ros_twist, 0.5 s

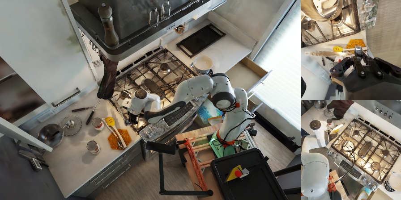R 238 639 245, 0 27 -96, -99 -16 -4, 25. Camera -321 627 1531, 47 -11 -88, -24 -97 0

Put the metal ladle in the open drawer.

twist: {linear: {x: 0.000, y: 0.000, z: 0.001}, angular: {x: 0.00, y: 0.00, z: 0.00}}
gripper: {position: 0.000}
